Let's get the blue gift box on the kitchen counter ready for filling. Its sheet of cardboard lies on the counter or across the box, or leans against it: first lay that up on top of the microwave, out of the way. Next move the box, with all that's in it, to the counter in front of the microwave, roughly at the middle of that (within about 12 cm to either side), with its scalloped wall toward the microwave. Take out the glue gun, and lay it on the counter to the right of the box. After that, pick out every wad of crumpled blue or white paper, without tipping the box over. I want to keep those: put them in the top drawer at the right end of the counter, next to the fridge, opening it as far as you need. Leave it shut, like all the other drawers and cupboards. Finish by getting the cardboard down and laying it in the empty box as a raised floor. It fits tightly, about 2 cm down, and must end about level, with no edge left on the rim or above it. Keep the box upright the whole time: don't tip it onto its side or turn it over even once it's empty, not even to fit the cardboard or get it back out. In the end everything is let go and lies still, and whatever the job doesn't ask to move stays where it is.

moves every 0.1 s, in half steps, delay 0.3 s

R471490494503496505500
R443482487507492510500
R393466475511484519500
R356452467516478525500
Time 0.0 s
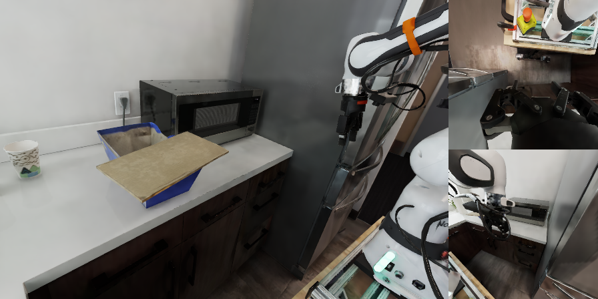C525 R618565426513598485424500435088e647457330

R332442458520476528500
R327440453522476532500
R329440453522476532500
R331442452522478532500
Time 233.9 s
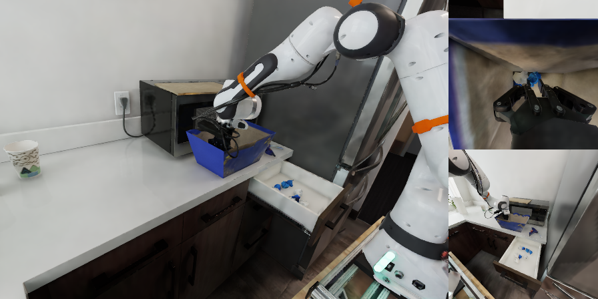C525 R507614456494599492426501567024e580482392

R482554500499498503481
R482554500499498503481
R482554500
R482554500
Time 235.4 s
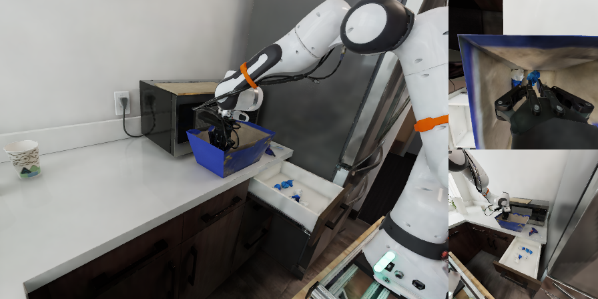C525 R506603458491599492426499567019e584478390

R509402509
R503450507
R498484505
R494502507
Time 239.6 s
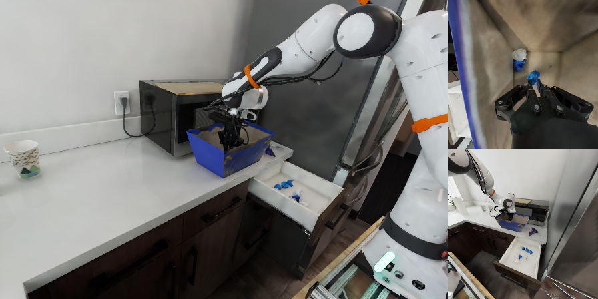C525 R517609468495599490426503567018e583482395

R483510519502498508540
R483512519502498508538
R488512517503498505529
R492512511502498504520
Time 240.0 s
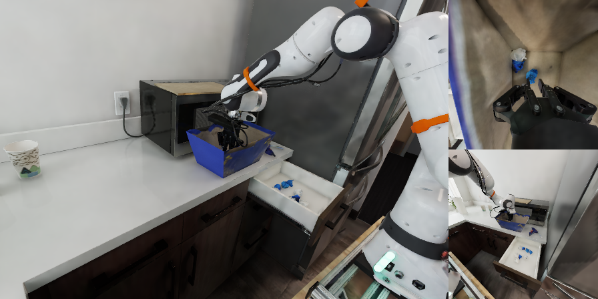C525 R516610469495599490426502567037e583483395

R494508505501498502511
R496502500
hold
R500496500
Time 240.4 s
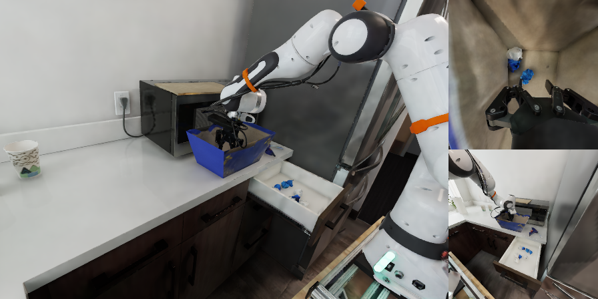C525 R515612471492599491426500567065e582484396

R502496499
R504498498
R504498498
R504498498
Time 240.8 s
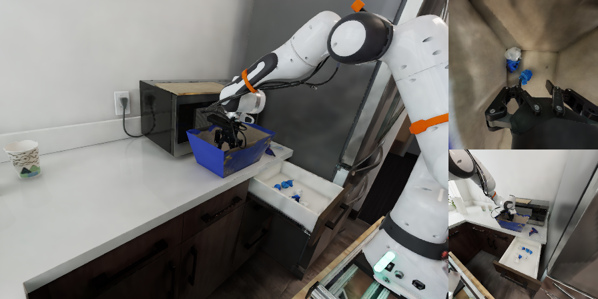C525 R514612471492599491425500567066e582485397

R504498498
R503498496
R503498496
R503498496
R503498496
R503498496
R503498496
R503498496
R503498496
R503498496
R503498496
R503498496
R503498496
R503498496
R503498496
R502498499
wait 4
R504500494500510500489
R506500488500520500489
R509500482500532500492
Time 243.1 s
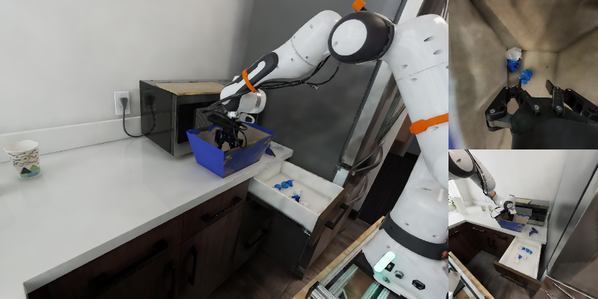C525 R514612471492599491425500567066e582484396

R510500480502542499500
R509500482504542500500
R506500484504538500500
R502512490504528500500
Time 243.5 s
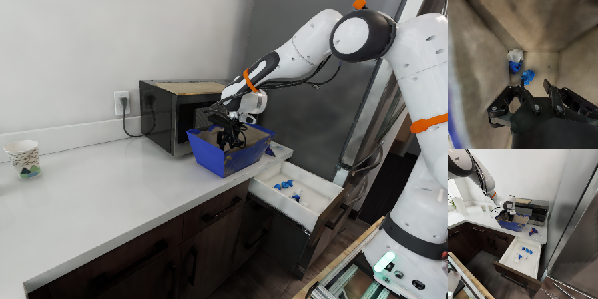C525 R516612469491599490432501574055e583483395

R497522495503518501500
R496534500503512501500
R493542503504510500500
R488548508504508500500
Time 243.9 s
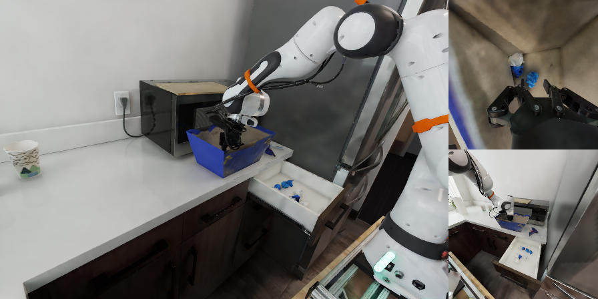C525 R517613466491599492442501581055e583481393

R484554508504506500500
R482544509504506500500
R483532510503506501500
R481522511503506501500
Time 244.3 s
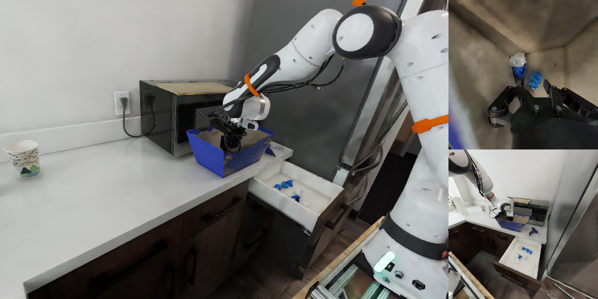C525 R518617465491599492443501582055e582482394

R482516513504506503500
R482516513504506503460
R482516513504506503460
R484514512503504501460
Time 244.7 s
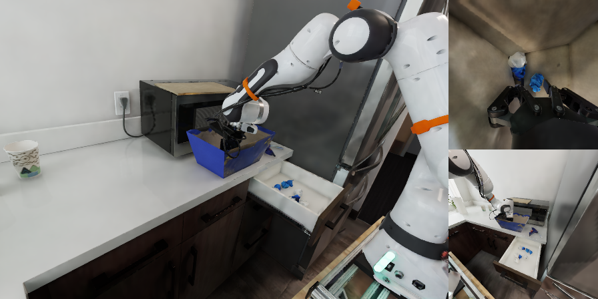C525 R518619464491599492444502583055e581483394

R487510510502504499460
R491506509502502499468
R494504505500502500469
R499504503500500500469
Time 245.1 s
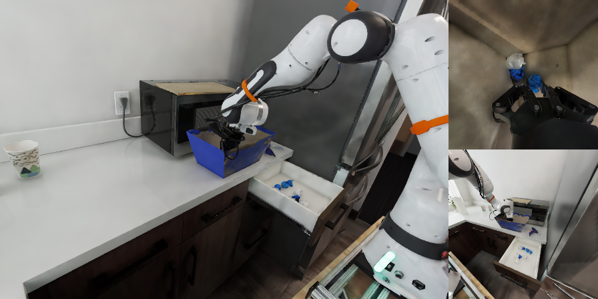C525 R517621465490599493445500584032e580484394

R500504500500500500469
R502504499
R502504499
R502504499
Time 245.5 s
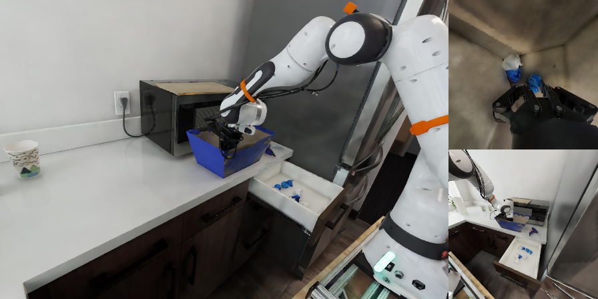C525 R515621466490599494446500584031e580485395

R502504499
R504480500
R508454503
R512408506
R520364506
R529322500
R535298494
R540294490
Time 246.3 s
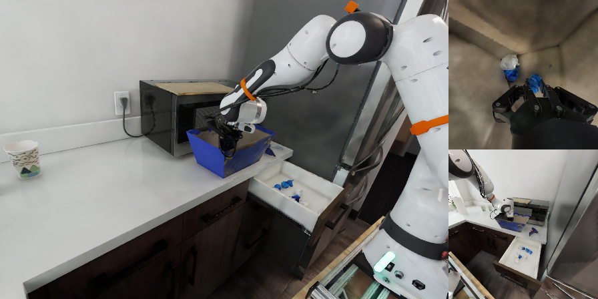C525 R514617468489599495446498584031e581484394

R542302487496498495490
R541342485496498495490
R538378482497498495490
R533428482497498495490
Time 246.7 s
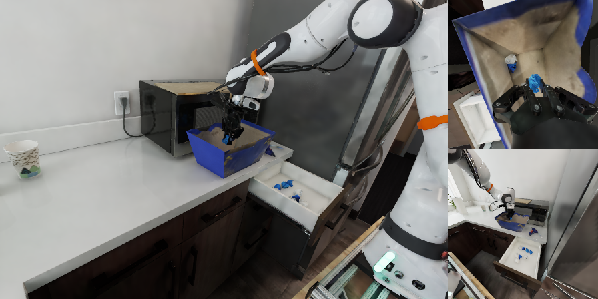C525 R515591471488599495446497584031e588474389

R529462482497498493490
R526482481497498493490
R525486484497500493490
R524486484497500495490
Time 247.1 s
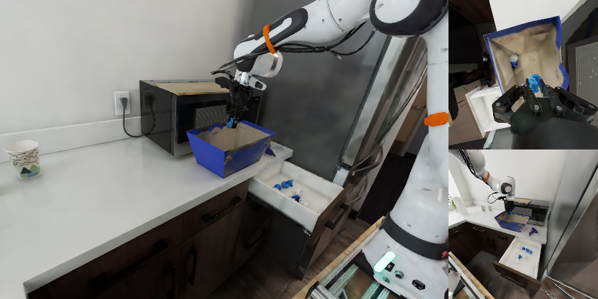C525 R517575472487599495446497584031e594468385

R524486486497498495490
R523484487
R516484488
R511488490
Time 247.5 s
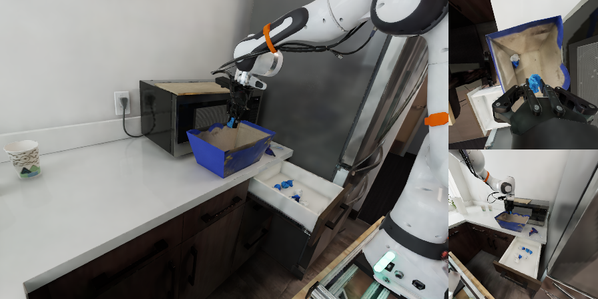C525 R518575471489599495446499584031e594468384

R506494490
R504500494
R503504496
R500504500
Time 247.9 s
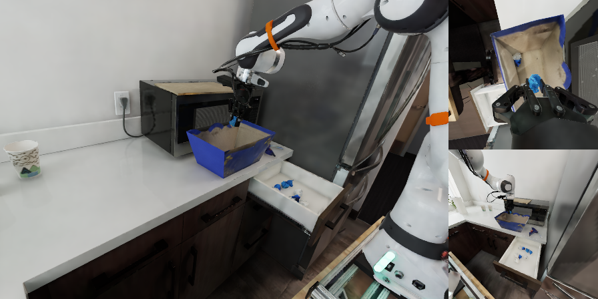C525 R520572470490599494445500584031e595467384

R499504503
R497502504
R495500504
R495500504
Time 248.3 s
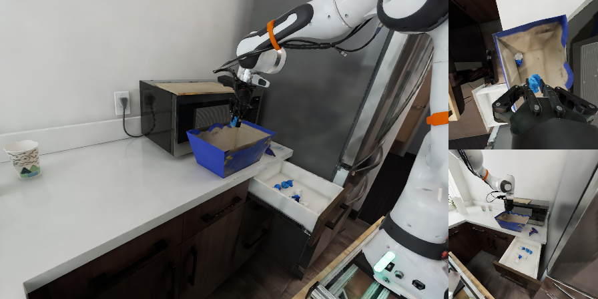C525 R521573469490599493445500584031e596466383

R495500504
R495500504
R495500504
R495500504
R497500504
R497500504
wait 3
R527500510500504500490
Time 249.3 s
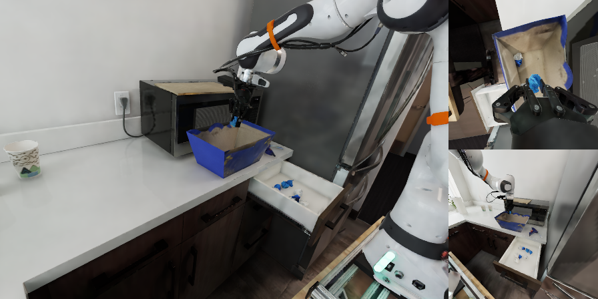C525 R521572469490599494445500584031e596466383

R555496518500508500490
R606492532502514499490
R647488539503518501490
R671486538503520501490
R678486531502518504490
R670494521502518504490
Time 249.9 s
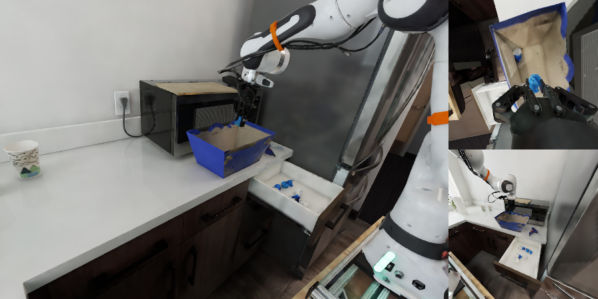C525 R531572475491600496451499587031e599465383

R657504514504516503490
R642518506504516503490
R633530501504516503490
R622546495504516503490
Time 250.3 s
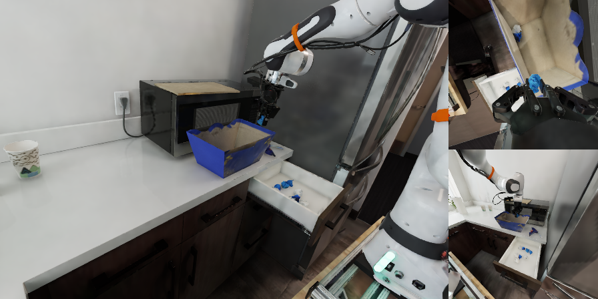C525 R557571483491600499462498592031e608461382

R613556491504518503490
R600574482504518503490
R587586474504518505490
R569608463503518505490
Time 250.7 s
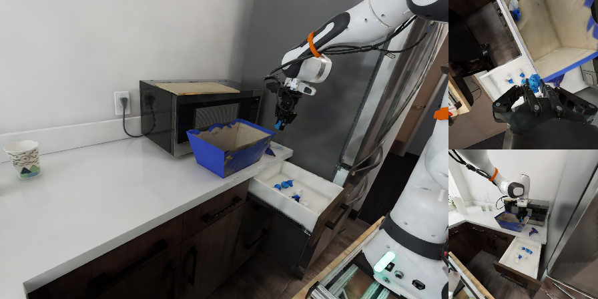C525 R577577485491600502472496596031e613459381

R555626456503518505490
R543650451504520503490
R535666448503520501490
R531676448504520500490
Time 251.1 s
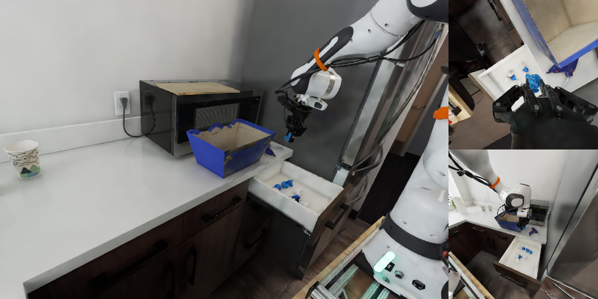C525 R589591481490599505483493598031e613460383

R531680450504520498490
R528680460504516498490
R522680472502512499490
R512674492500506500490
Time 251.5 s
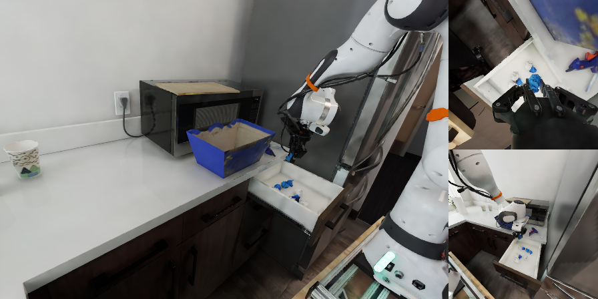C525 R592615472489599509494490599031e608466391

R500668513
R493638528
R490614529
R490574525502502504515
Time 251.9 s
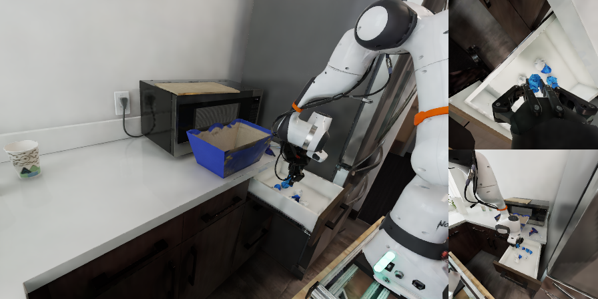C525 R595639466492599510498490599031e604479406

R492542520502502504515
R493520514502502504515
R494508512502502504508
R495506509
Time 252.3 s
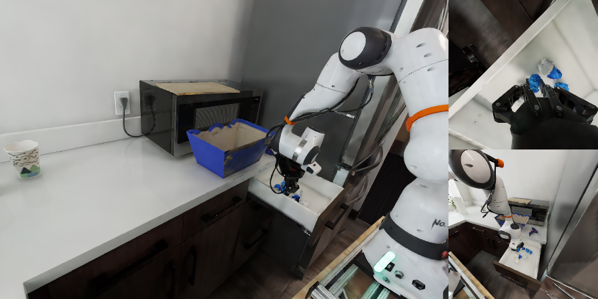C525 R595652468492599509498490600035e605490416

R498506505
R500508504
R504508503
R501506502
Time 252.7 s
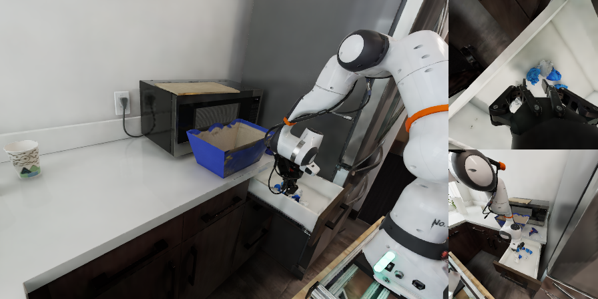C525 R594652470491599510499490599047e605491417

R500504500
hold
hold
hold
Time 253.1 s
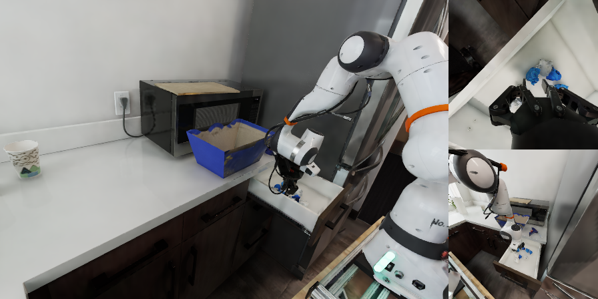C525 R594653470490599510500490599047e606492418

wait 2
R503468496
R506438493
R506386488498498501500
R502342477496494502500
R477312471493468508500
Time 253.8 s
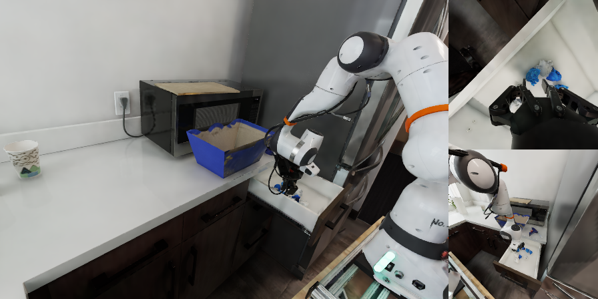C525 R594653471491599511499489599047e606491417

R455300461488442512500
R441302455484424517500
R443310454482416518500
R446318457484410517500
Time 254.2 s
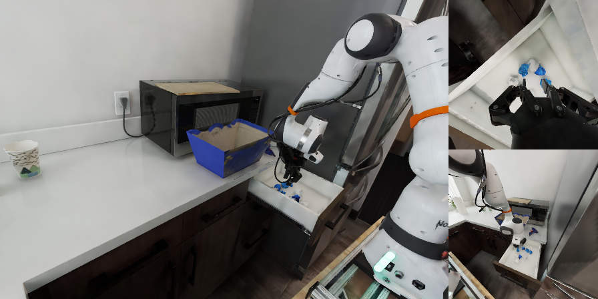C525 R593635475490599512488487598047e604479407

R449324462484406514500
R445334468486404513500
R444344476486404513500
R439366478485404511500
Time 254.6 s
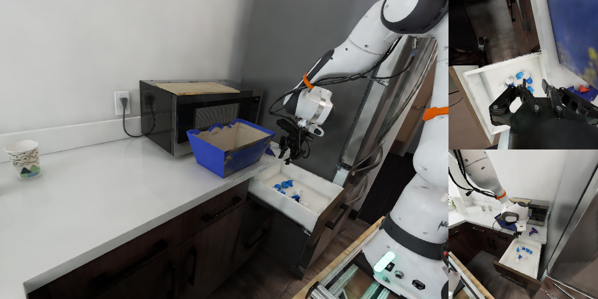C525 R583608474478598499448489585047e611465391

R435386480487402510500
R426410480486402509500
R418430481486402507500
R413458484492414497500
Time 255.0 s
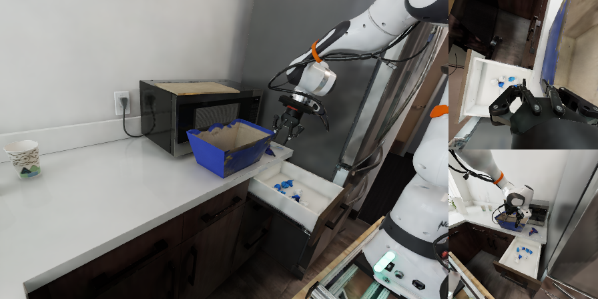C525 R569582472473595482412484544047e615460384

R409478490497424488500
R403500486504434480500
R397510484507440477500
R389522482509444476500
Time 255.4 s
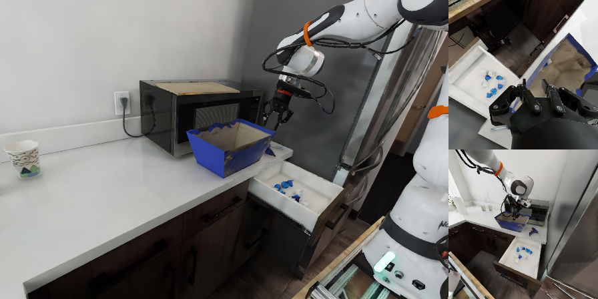C525 R554571469480593470402479501047e610463387

R388532482510444475500
R386546483510446475500
R385556486512448474500
R408554493509458478500
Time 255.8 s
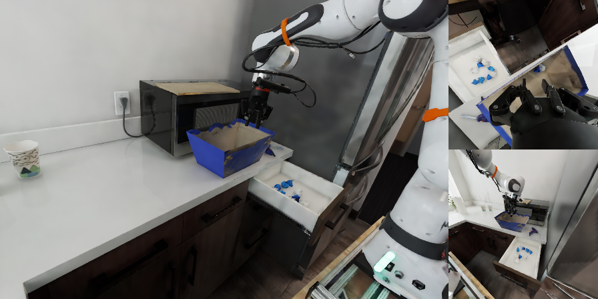C525 R536572466493596472405485474047e602467390

R433546499508468479500
R473526508505482482500
R501508517504492485500
R519496517502496486500
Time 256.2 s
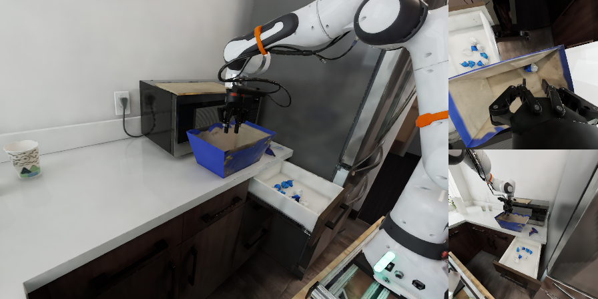C525 R516580461505597478414493450047e591475393

R525490515501498488500
R527490510501498488500
R528494509501500488500
R522496505499500489500
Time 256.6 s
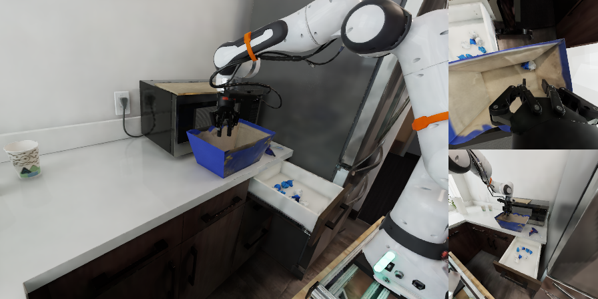C525 R511583461508598479417495445047e586480395

R512498503501502493500
R505500502
hold
hold
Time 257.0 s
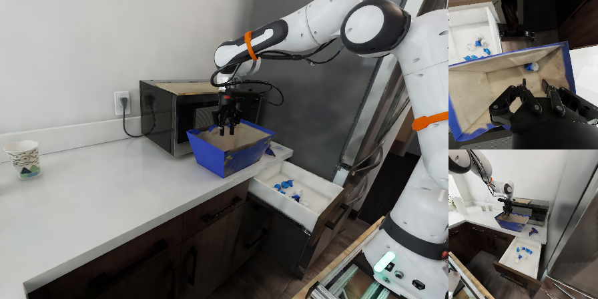C525 R514582462512597479417498444047e586480395

hold
R496500497
hold
hold
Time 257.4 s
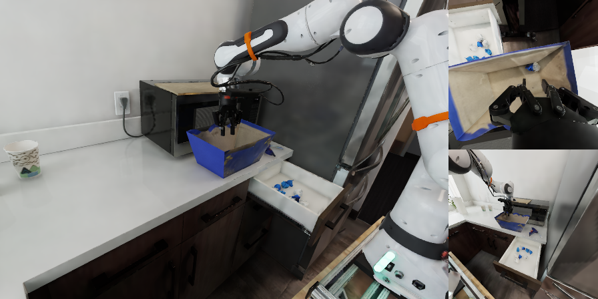C525 R515582463513597480417500444047e586480395

hold
hold
hold
hold
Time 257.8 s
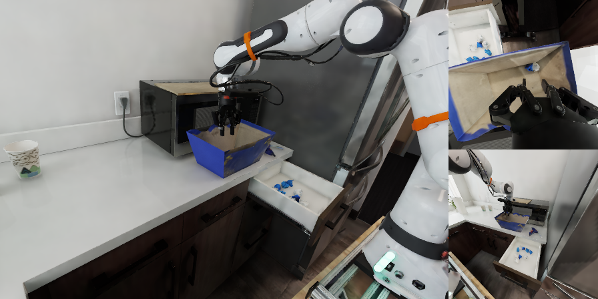C525 R514582462513597480417500445047e586480395

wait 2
R506528495500500500507
R513558490500500500507
R520598482
R526630476
R527638472
R526636470
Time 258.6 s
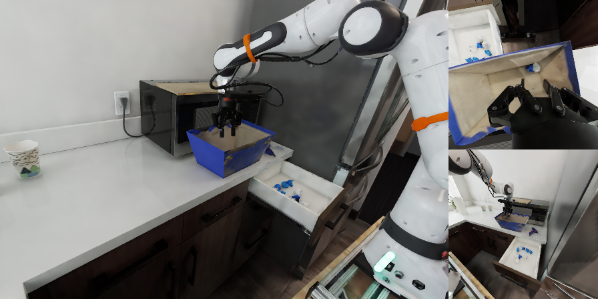C525 R515586462514597479417500445054e585481396

R518606474
R514578478
R509554482
R507542486501500506500
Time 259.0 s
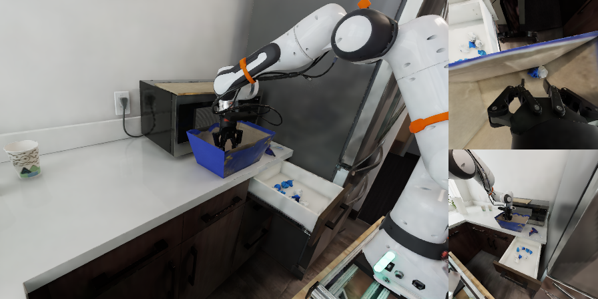C525 R519606459515597479416501445054e583484398

R506526488501500506500
R503516492501500506500
R506516495501500506500
R513524498
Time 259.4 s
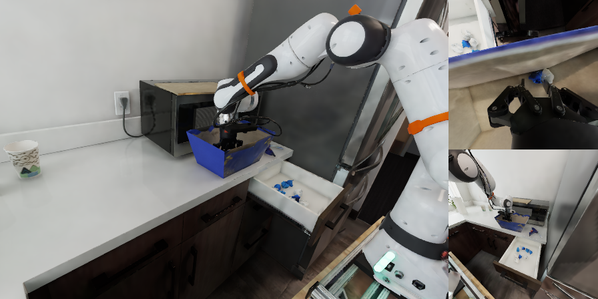C525 R520615457516597479416502445054e582487399

R517530503
R520534506
R521534508498498505500
R522532509499498507500
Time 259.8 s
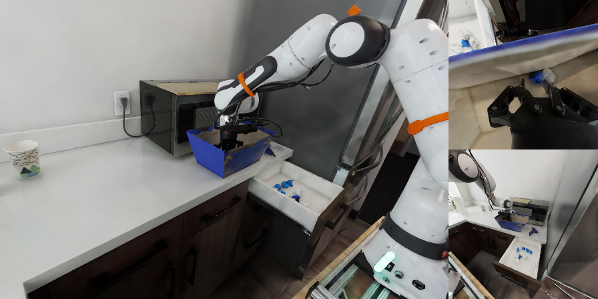C525 R521616458516597480416502446054e581487399

R516524506499498507500
R511514504499498507500
R509512500499498507500
R508512498499498507500
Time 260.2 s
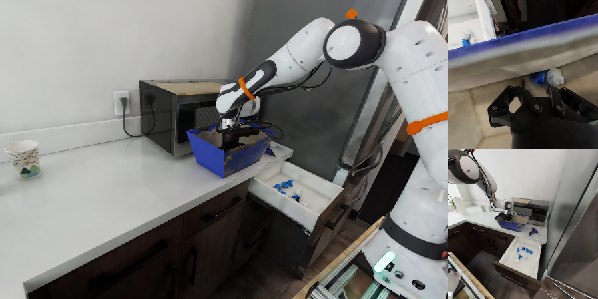C525 R524619459516597480416503446054e581488400

R506512499499498507500
R505512497499498507500
R507510497498498505500
R506510495
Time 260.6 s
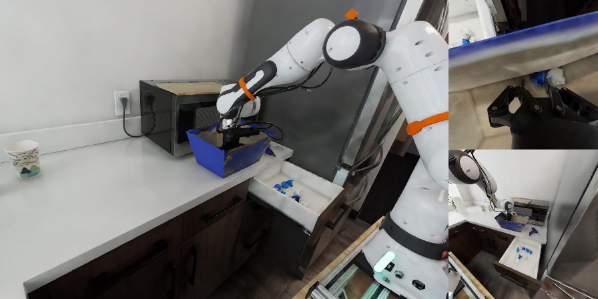C525 R524619460516597480416503446054e582489400

R506510495
R506510495
R506502493499496503500
R503494492499494503500
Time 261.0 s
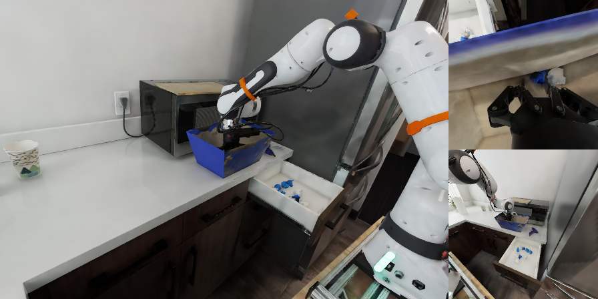C525 R524620460515597480416501446054e582489400

R503494488499482503500
R506494484499470503500
R508494480499464503500
R509494476500462500500
R516500482500474500500
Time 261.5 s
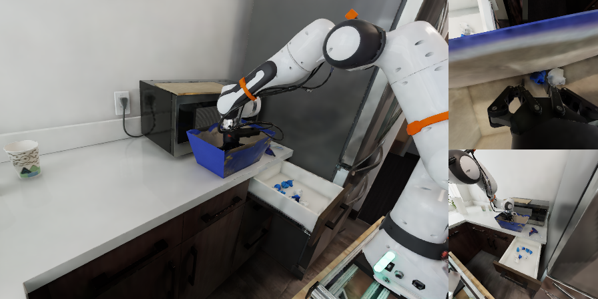C525 R524620460515597481420500440054e582489400

R520508486500484500500
R519506489500490500500
R519506489499494498500
R521506488
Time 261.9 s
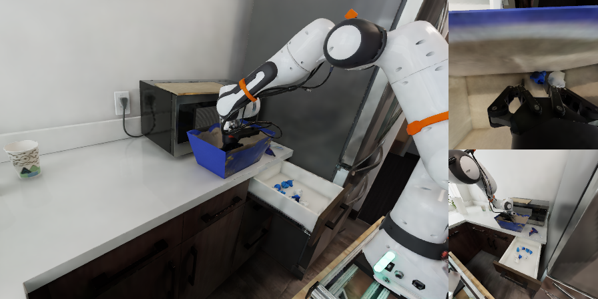C525 R524620460516597483428500430054e582488400

R521506488
R521506488499496498460
R521506488499496498460
R521506488499496498460
